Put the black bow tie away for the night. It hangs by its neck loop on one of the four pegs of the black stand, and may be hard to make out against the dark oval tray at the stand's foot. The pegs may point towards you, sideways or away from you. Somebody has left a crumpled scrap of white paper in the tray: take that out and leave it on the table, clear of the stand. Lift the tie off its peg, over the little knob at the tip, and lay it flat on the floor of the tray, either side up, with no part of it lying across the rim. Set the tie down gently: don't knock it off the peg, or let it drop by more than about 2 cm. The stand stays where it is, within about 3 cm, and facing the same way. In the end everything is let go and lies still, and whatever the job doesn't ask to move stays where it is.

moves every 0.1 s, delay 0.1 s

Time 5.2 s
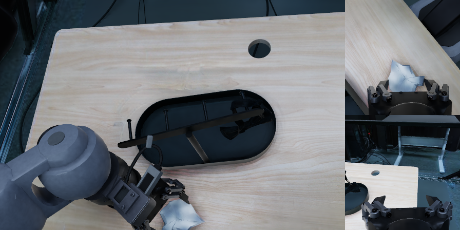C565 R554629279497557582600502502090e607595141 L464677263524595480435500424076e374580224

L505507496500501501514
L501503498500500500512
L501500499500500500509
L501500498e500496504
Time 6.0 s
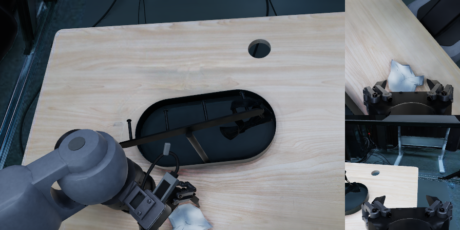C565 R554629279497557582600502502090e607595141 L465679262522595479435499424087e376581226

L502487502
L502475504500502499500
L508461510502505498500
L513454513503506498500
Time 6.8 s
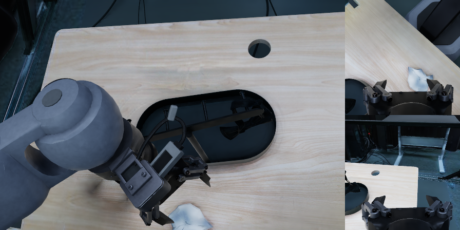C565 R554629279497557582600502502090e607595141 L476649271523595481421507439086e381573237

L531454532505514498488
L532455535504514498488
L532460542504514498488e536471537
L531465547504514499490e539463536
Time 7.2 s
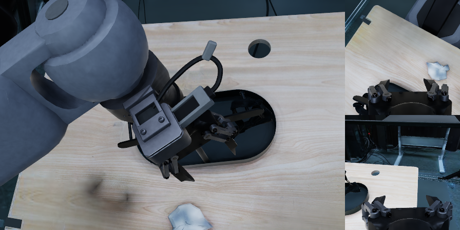C565 R554629279497557582600502502090e607595141 L489631284523596481410513458071e394566251

L523481550504511502493
L519495548504509502500
L511505536502505502500
L506507526501503502500e520481511
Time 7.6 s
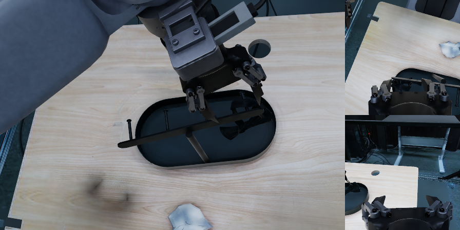C565 R554629279497557582600502502090e607595141 L498627301519597483405514472065e407557261

L502505514e509483507
L498501507
hold
hold
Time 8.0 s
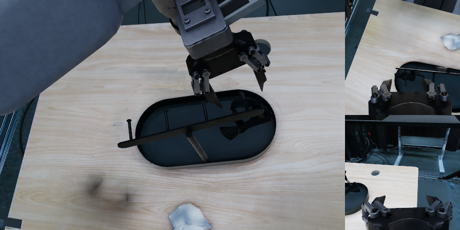C565 R554629279497557582600502502090e607595141 L498628305517597483404512473065e410554263

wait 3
L502508498
L503515497501499500500
L503522495500498500500e499495500
L503523494e500491501
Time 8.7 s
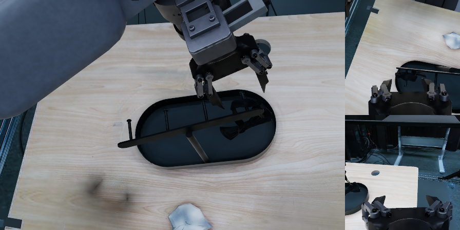C565 R554629279497557582600502502090e607595141 L500633304519597484405514472065e411554263

L499518498
L501515498501499500500
L501509498501499500480
L498506496499499501480e500487502
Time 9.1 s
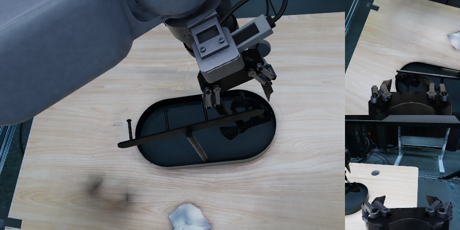C565 R554629279497557582600502502090e607595141 L501638304519597485405514471060e411552264

L499502499500500500486e501485502
L498501501501500501493
L499501500500500501494
L499501500500500501494
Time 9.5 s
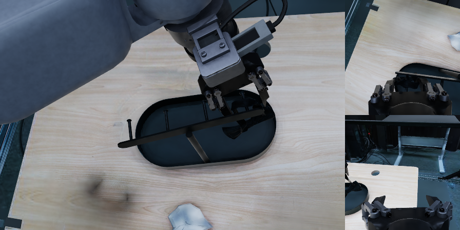C565 R554629279497557582600502502090e607595141 L501638303518597485405513471052e411550264

L500501500500500500504
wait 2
L499495500500500500506
L499490501
L499488507
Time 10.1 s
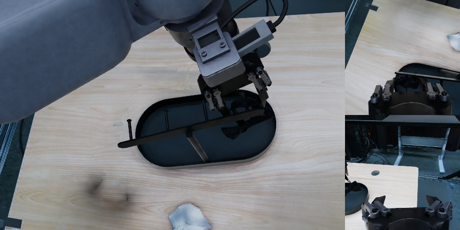C565 R554629279497557582600502502090e607595141 L500637303518597485405513471052e411548264

L499489512e505482503
L498493519e508482504
L495496524
L496499522
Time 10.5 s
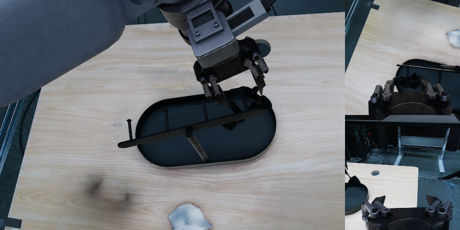C565 R554629279497557582600502502090e607595141 L499635309518597485405514472052e413544265

L497499519
L499499511e507493502
L500499504e504493501
L500498502
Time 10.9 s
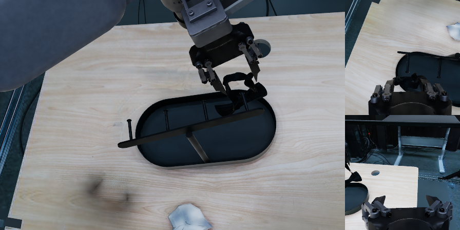C565 R554629279497557582600502502090e607595141 L498635314518597485405513471052e416544266

L501498501
L502498501
L501498501
L501498500
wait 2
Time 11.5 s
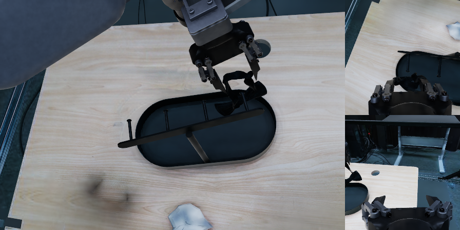C565 R554629279497557582600502502090e607595141 L498635314518597485405513471052e415543266

hold
L489501504505506498500
L479502509510512496500
L462504511514518493500
L456505509517524490500
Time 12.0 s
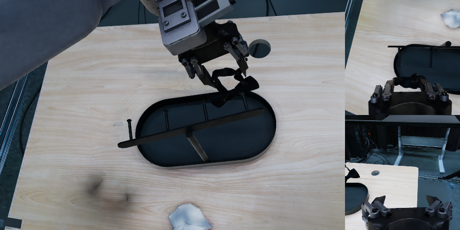C565 R554629279497557582600502502090e607595141 L491635318523597496403522490052e405542262

L456507504515521491500
L465507498512518492500
L471505497511517492500
L462505500511517494500
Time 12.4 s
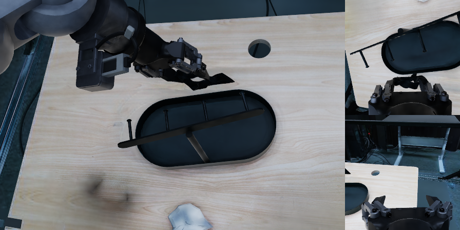C565 R554629279497557582600502502090e607595141 L476636320537593509409534524052e387540251

L459508499510517494500e474488478
L461508499511517493500
L463509498511519491500
L463512495510521490500
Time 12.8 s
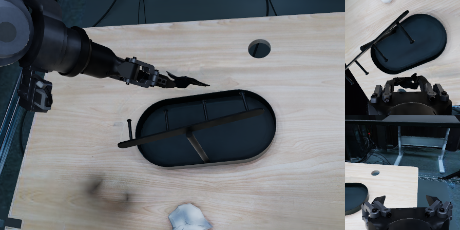C565 R554629279497557582600502502090e607595141 L462637320550585512425537555052e378535243

L462517492511523489500e490505490
L462520490513525488500e496509496
L471528483513525492500
L482533481513523495500
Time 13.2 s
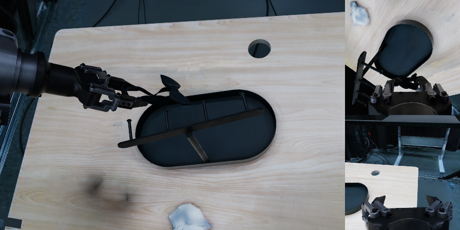C565 R554629279497557582600502502090e607595141 L450644315567574506457532585052e375539240

L500535480512519498500
L507536483511515500500
L513532486510511502500
L513530490509507503500
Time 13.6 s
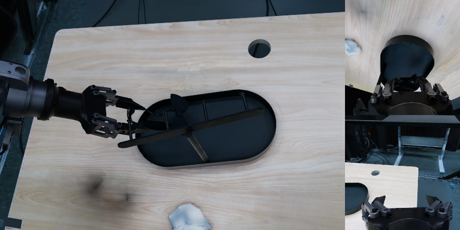C565 R554629279497557582600502502090e607595141 L452657309568573503479515597052e377544242

L511527491509506504500
L506528491509506505500
L500525493510506506500e498508497
L495524493510505507500e496507495
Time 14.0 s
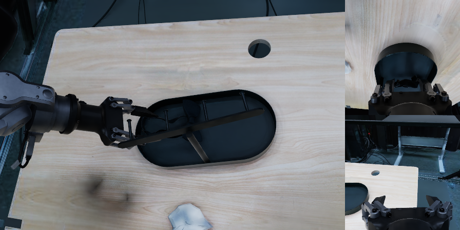C565 R554629279497557582600502502090e607595141 L454667308563577509487499599052e378547243

L495519495508504506500
L496517497507504505500
L499511497504502503500
L500505495
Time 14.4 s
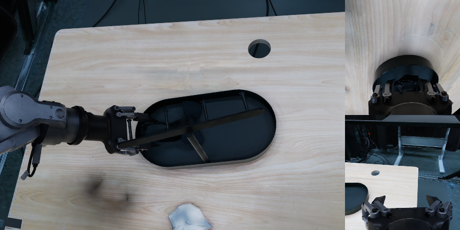C565 R554629279497557582600502502090e607595141 L452672308558580515491488599052e377548242

L500502496
L499502498
L499502498
L499502499
L499502499
L499502499
hold
L499501499500500500514
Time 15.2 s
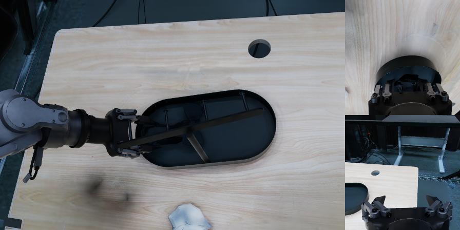C565 R554629279497557582600502502090e607595141 L452673307558580515492488599051e377548242

L500500500500500500512
L495490499500500500510
L490481498
L486473499501500499510
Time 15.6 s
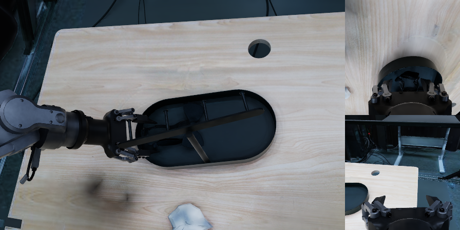C565 R554629279497557582600502502090e607595141 L450670306557581515491488599063e375546240

L486470498501500499509
L483467498500500499521
L483464498500500499516
L486470500501500499513
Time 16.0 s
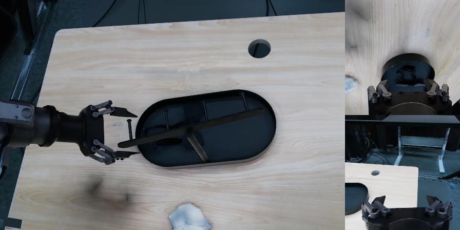C565 R554629279497557582600502502090e607595141 L442658305558580514491488599084e369541233

L491478500501501499505
L497489500
L500495501
L502498500
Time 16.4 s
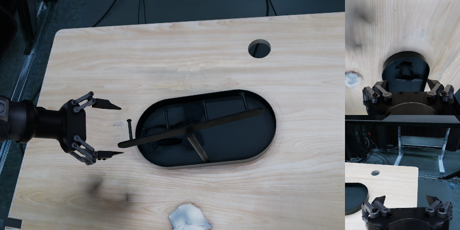C565 R554629279497557582600502502090e607595141 L440653304558580515492488599088e366539229

L502498500
L502498500
L502498500
L501498501
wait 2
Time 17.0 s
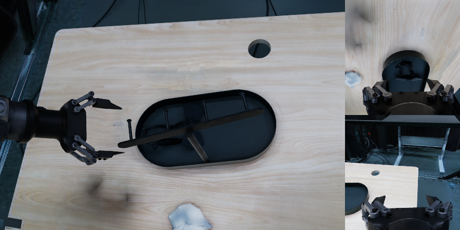C565 R554629279497557582600502502090e607595141 L440653304559580515492488599088e366539229

hold
hold
hold
hold
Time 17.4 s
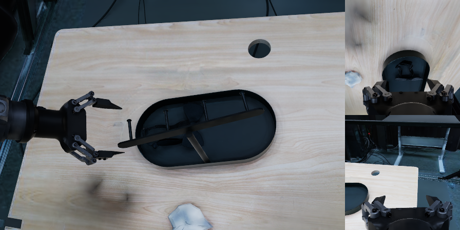C565 R554629279497557582600502502090e607595141 L440653304559580515492488599088e366539229

hold
hold
hold
hold
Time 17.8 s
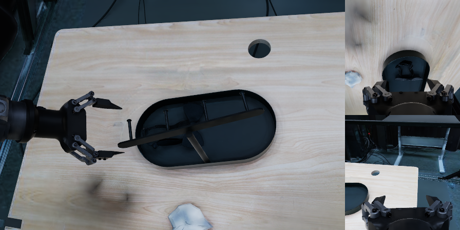C565 R554629279497557582600502502090e607595141 L440653304559580515492488599088e366539229

hold
hold
hold
hold
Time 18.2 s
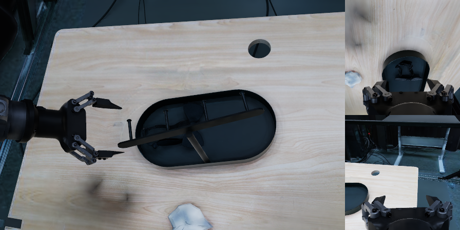C565 R554629279497557582600502502090e607595141 L440653304559580515492488599088e366539229

done
